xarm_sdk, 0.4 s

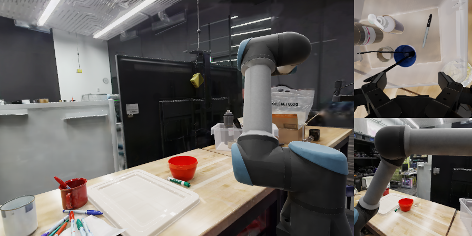R 439 -582 273, 10 3 -99, -95 -30 -11, 85. Camera -100 543 361, 76 -64 -10, -64 -76 -4
arm.set_servo_cartesian([439.5, -582.1, 273.0, -173.8, -0.1, -72.3])
arm.set_gripper_position(847)

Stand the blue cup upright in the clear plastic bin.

finish()
